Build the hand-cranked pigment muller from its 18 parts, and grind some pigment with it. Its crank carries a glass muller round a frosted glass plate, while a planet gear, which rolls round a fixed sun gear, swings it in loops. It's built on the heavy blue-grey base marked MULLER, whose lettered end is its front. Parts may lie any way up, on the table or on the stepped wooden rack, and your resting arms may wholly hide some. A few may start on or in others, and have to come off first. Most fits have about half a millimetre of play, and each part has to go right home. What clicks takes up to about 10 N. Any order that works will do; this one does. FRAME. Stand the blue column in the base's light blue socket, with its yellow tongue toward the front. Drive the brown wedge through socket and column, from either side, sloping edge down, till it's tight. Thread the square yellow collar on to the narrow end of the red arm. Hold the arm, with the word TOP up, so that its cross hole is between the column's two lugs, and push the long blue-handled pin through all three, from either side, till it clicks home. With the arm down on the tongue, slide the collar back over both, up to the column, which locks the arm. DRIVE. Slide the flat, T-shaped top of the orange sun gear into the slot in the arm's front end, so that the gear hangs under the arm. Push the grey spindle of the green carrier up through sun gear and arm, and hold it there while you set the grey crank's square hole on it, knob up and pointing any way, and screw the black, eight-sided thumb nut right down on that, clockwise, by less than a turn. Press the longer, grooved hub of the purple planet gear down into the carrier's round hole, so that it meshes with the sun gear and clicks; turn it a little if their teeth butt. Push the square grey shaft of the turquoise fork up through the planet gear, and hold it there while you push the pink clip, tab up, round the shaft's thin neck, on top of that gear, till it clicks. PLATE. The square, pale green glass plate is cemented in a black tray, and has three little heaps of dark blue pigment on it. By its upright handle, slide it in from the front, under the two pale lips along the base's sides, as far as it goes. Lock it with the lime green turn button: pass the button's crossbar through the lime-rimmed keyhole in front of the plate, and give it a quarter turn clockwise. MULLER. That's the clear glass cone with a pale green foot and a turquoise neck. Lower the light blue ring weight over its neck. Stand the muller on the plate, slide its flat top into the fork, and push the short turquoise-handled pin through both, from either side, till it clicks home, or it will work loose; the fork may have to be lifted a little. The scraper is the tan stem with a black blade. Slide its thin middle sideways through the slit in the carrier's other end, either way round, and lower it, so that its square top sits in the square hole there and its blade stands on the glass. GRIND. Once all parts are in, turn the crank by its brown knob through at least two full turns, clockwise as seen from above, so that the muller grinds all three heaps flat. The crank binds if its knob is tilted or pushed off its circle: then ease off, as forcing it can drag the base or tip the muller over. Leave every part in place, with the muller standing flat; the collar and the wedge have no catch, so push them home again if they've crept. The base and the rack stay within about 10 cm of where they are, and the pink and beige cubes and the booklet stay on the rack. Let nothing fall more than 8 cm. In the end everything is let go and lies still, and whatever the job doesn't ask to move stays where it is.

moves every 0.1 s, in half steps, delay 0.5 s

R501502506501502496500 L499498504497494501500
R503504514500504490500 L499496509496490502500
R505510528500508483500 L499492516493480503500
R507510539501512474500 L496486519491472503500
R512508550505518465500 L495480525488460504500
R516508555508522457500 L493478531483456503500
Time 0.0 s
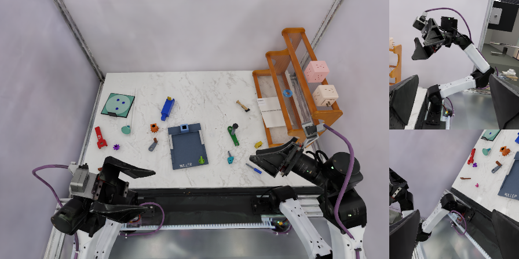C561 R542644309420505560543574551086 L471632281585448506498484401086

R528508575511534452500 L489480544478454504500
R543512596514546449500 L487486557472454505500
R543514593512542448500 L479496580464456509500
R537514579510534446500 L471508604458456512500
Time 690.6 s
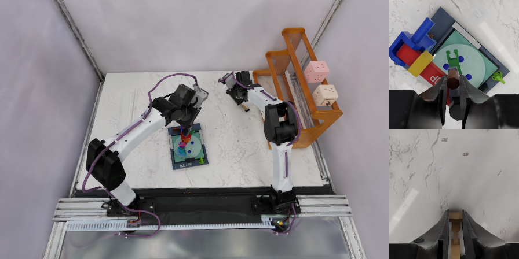C561 R555737427485581557574471560015 L494698368537582544577500436014

R489452424509496504490 L523500474
R484458433514494505490 L523500470
R482466434514496505490 L520500468
R485472424514496505490 L518500467
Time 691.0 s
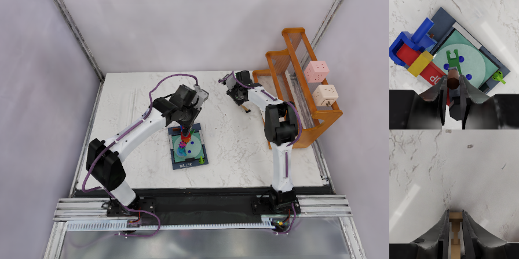C561 R556736423486583553574473562015 L495698368536582545577502436014

R485468448514496505490 L516500470
R484466450515496506490 L512500469
R486468446517498504490 L506500470
R488478423512498504490 L506498467
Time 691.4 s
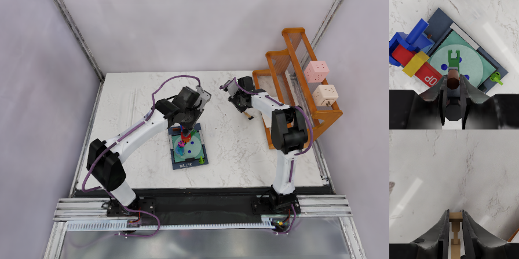C561 R556734408485584552573474564015 L497698366535582546577503437014

R488476440512498504490 L504498469
R487474445514498505490 L502498465
R489476442514498505490 L499498463
R492484424510498502490 L497498462
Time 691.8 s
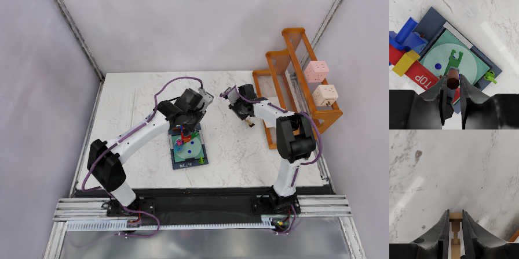C561 R556733398484584552572474565015 L499698364535582545577502436014

R490482444509498504490 L497498466
R490486454511498505490 L495498462
R494494459509500504490 L492498463
R495502451508500503490 L491498460
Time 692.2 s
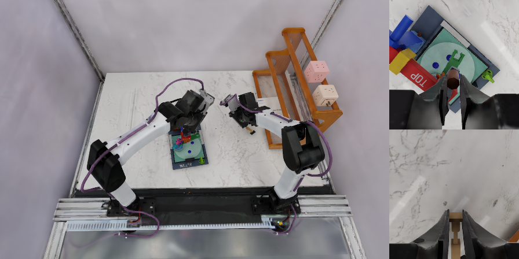C561 R555732386483583552571474566015 L500698362536582545577502436014

R493498464508500503490 L491498464
R494502484510500502490 L488498468
R495508497510500502490 L488498468
R496516499509500501490 L487498466
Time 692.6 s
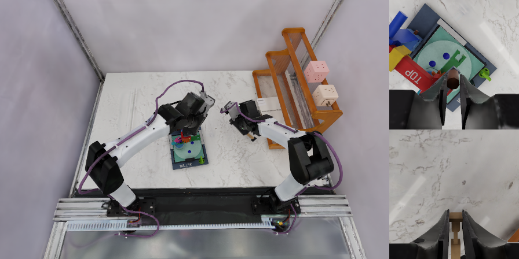C561 R554731377481583553570473566015 L500698360536582545577501436014

R496516499508500503490 L487498466
R494514501508500503490 L486498471
R496518499506500502490 L485498473
R496522499 L484498474
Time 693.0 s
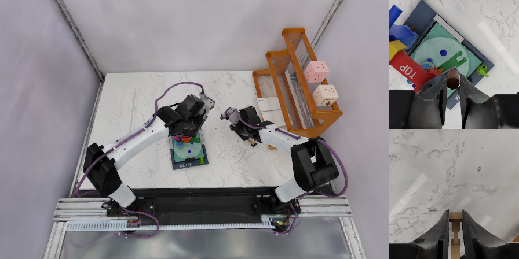C561 R554733372481583553569473567015 L500698358537582545577501436014

R497526498 L484498474
R497522498 L484498477
R497516498 L486500478
R497508498 L486498481
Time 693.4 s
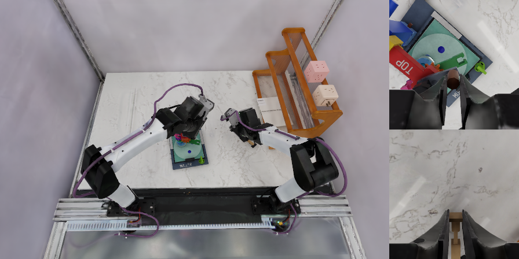C561 R554734372481582554570472566015 L499698356537582544577500436014

R497506498 L486498481
R498508496 L488498482
R496508495 L488498482
R498506496 L489500485
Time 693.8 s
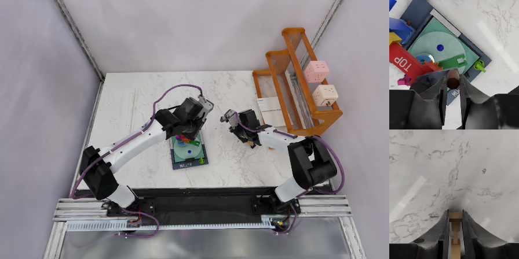C561 R554736372481582554570473566015 L499698355537582544577500436014

R498504496 L491498489
R499502494 L497498498
R499504494
R500504493 L501498506
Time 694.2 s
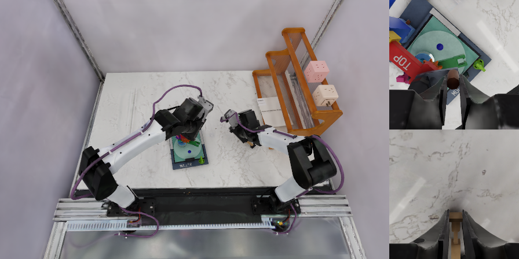C561 R554737372481581555570472566015 L498698354537582544577500436014

R502504494 L501498506
R502504494 L501498506
R502504494 L502498504
R502504494 L502498504
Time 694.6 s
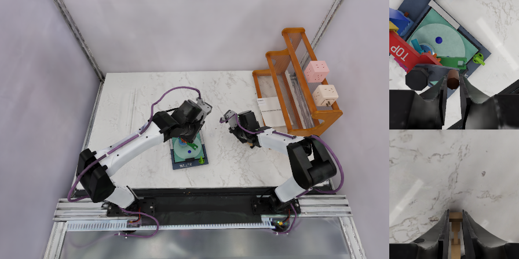C561 R553737373481580557570470565015 L497698352536582543577499436014

R502504494 L502498504
R502504494 L502498504
R502504494 L502498504
R502504494 L502498504
R502504494 L502498504
R502504494 L502498504
R502502494 L502498504
R502504494 L502498504
R502504494 L502498504
R502504494 L502498504
R502504494 L502498504
R502502494 L502498504
R502500494
R502500494497500501517 L502500504501500498517
R502502494497500501517 L502498504501500498517
R502502494497500501516 L502500501500500500516
R499496502 L499504494
R499496502 L498506492494504501500
R499496502 L500504490494504501500
R499496502 L500504490494504501500
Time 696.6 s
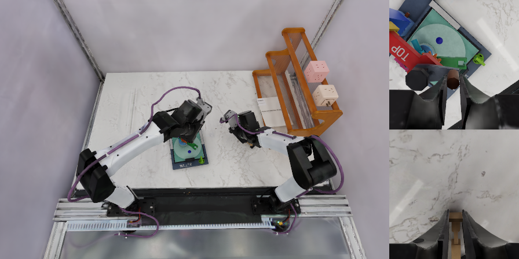C561 R554737372481581556570471565029 L497697353536581545578501437028

R499496502 L498504492
R499496502 L498504492
R499496502 L500504493
R499496502 L502502494
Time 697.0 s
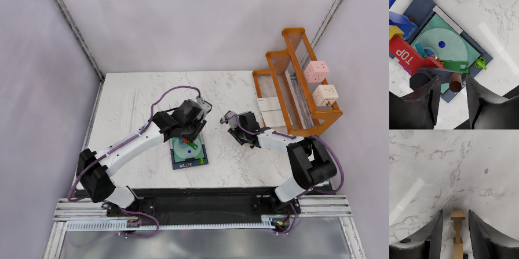C561 R554737372481581556570471565030 L497697354536581546578501437030

R499496502
R499496502
R499496502
R499496504
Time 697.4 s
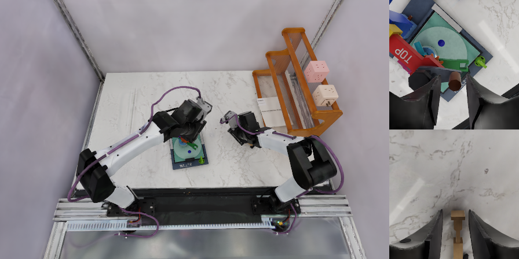C561 R553737372481581556570471565030 L497697353536582545577501436030

R499496504
R499496504
R499496504
R499496504
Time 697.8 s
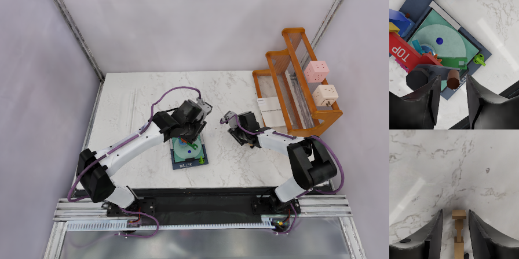C561 R553737371481581555570472566030 L497698352537582544577500436030

R501496506
R498496506
R499496504
R498496506
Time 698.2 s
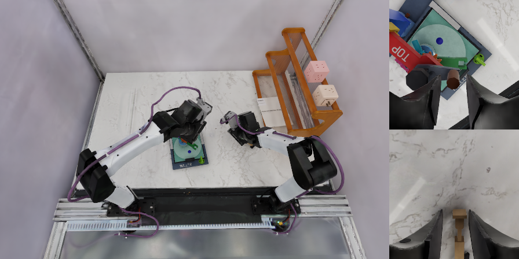C561 R553737371481581555570472566030 L497697352537582544577500436030

R500496507
R500496507
R498496506
R498496506
R499496504
R499498504
R499498504
R499498504
R499498504
R499498504498500499500 L495486494
R499496504493502495500 L487474486
R499496502488502492500 L482464477504500491506
R502504494481504489500 L474460470507502483506
R510516482474506485500 L476464468509504472500
R510520475468506483500 L480478469511506466500
R511520474467508482500 L489496478512508462500
R511518471465508480500 L494504484514508459500
R512518469465508480500 L496506485515510454500
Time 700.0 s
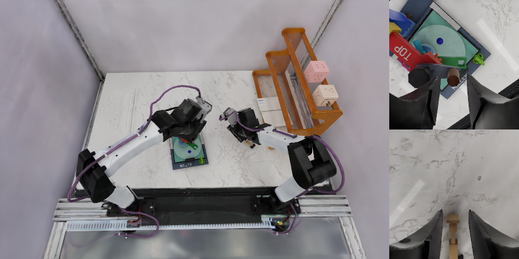C561 R552733375481581556570471566030 L496694351538581545577499436035

R514518466463508479500 L497500486520512450500
R513518463464508478500 L497500486523514446500
R513518463464508478500 L497502486526514445500
R513518463464508478500 L494504484527516443500
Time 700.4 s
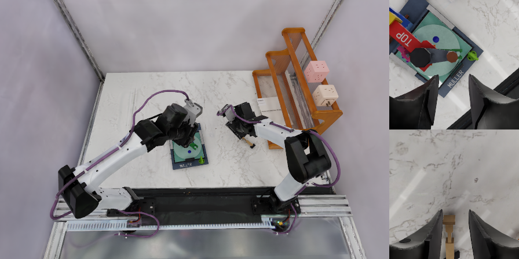C561 R552733376487587548570474566030 L492692347551571548575491434035

R515518464464508478500 L490504483530518443500
R517518465463508477500 L484506484529518445500
R516516463464506478500 L481506482527518448500
R516516463469504481500 L494494484521518459500
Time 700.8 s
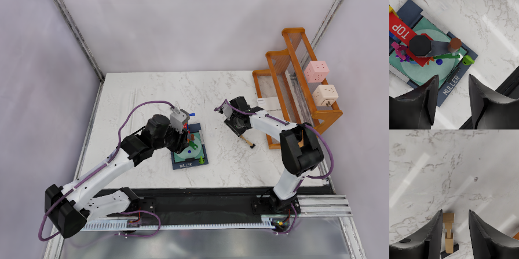C561 R552733377494592538571477567030 L488696344565555552571481432035

R516514460472504481500 L495494482516518467500
R516514460474504482500 L497494483514516473500
R514512466477504484500 L491506482510514478500
R513514468479504485500 L488516482504512483500
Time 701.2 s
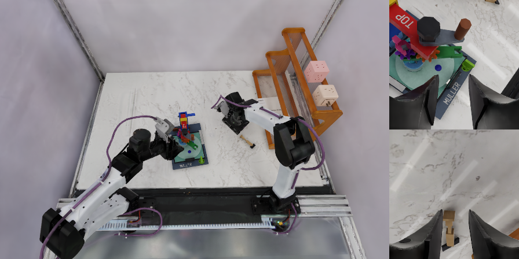C561 R551733377501596527571480567030 L482701343576533556564473428035

R514512469480502486500 L494508481505512486500
R513512470479502485500 L496508481505512486500
R512512472477502484500 L494512481504510488500
R512512472475504483500 L491518482501508488500
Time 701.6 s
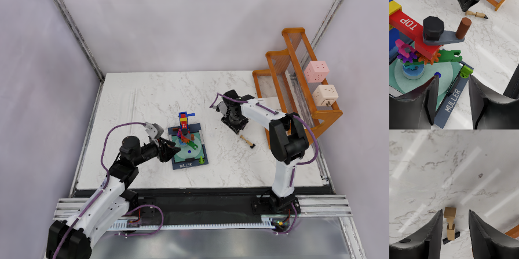C561 R552733376505598520572482568030 L479701343581519555558470424035

R512512469477504484500 L493514483501508491500
R514510466474504482500 L498512482500508493500
R515508464470504479500 L503510482499508494500
R513508468470504479500 L504512483499506494500
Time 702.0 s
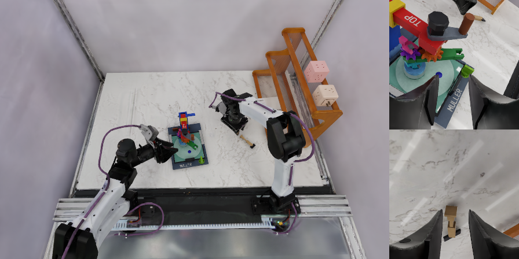C561 R552734376508598516572484568030 L477702342583513553555469422035

R515510464470504479500 L503514485498506496500
R517508458474502482500 L502516487
R517506458479502485500 L501512488
R516504463483500486500 L500506493
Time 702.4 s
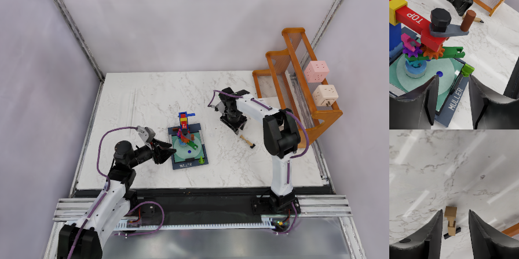C561 R551734377511599510573485567030 L476702342584510553553469421036

R514504466486500488500 L501502496
R513504470486500488500
R511506474488500489500
R509506480490500493500
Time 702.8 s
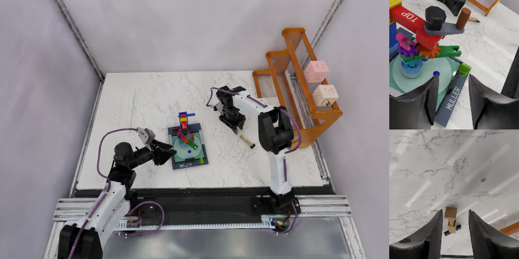C561 R551735377515599503573487567030 L477703341586509551551468420036

R506504487495500497500
R503500495
hold
hold
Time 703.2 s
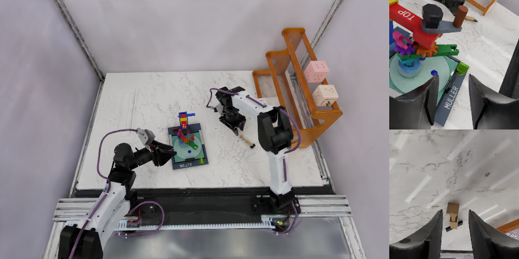C561 R552735374518598499573487567030 L477703340586508550550468419036

hold
hold
hold
hold
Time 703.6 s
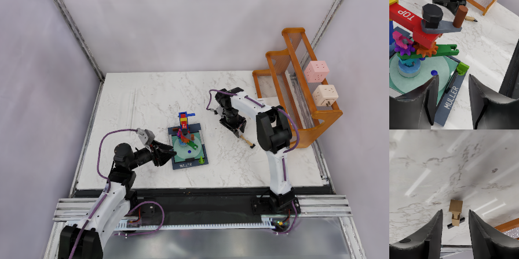C561 R553735373520598497573487568030 L477703340586508550550468419036

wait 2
R499496502
R498496503
R501496503
R501496503
R499496502
R499496502
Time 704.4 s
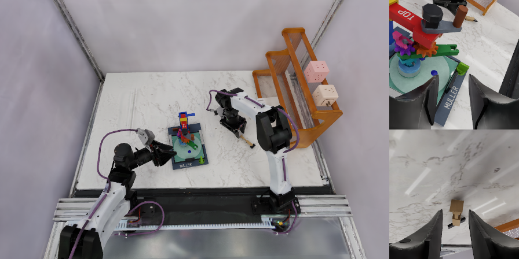C561 R553736372520598496572487568030 L477703340586509550550468420036

R499496502
R499496502
R502502501
R503508502
R506512502501500498500
R506516502
R505518503
R507518505
R505514506
R505510506
R504508505
R505506503
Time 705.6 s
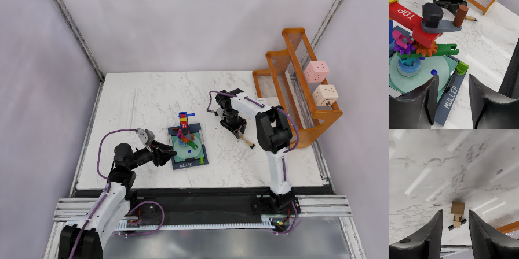C561 R553737372520598496572488568030 L477703340586509550550468420036

R506506502
R506506502
R504506501
R504504501
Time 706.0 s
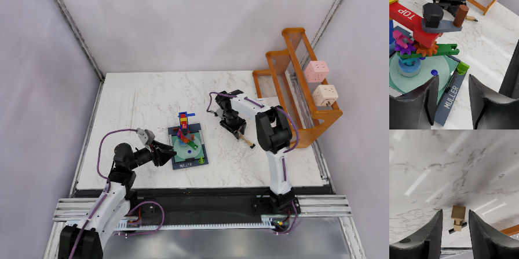C561 R553738372520598497573487568030 L477703340586509550550468420036

R504504501
R503504499
R501504498
R499504497
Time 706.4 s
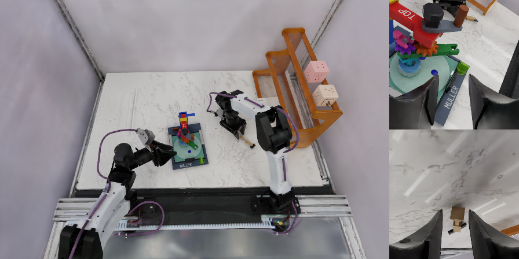C561 R554738372521598498572486568030 L477703340586509550550468420036

R499504497
R498504499
hold
hold
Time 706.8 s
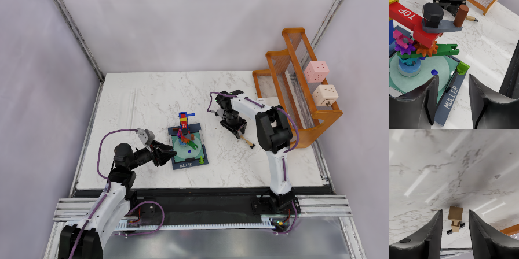C561 R554739372521598497572486568030 L477703340586509550550468420036

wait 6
R499498502503500499469
R499498502503500499469
R501498503503500499481
R502498501501500498484
R502498501501500498484
R500498500500500500484
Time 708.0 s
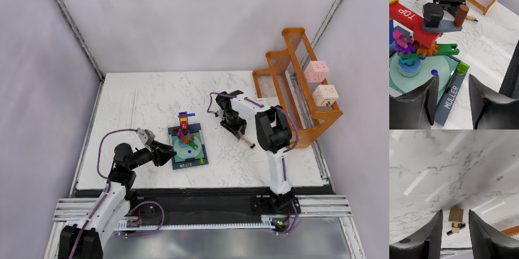C561 R554739372521598497572487568019 L477703340586509550550468420036

hold
hold
hold
hold
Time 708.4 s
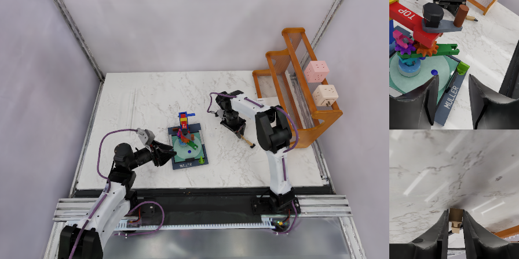C561 R554739372522598497572486568016 L477703340586509550550468420036

R500498500500500500514
R500498500500500500508
R500500500500500500507
hold
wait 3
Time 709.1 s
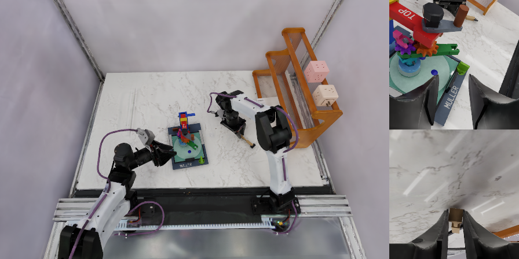C561 R554739373522598497572486568026 L477703340586509550550468420036

R499498502506500495500
R501498503512500489500
R501498503517500483500
R500498500521500480500
R497494501517500485500
R501490503516502491500
R501492503511504498500
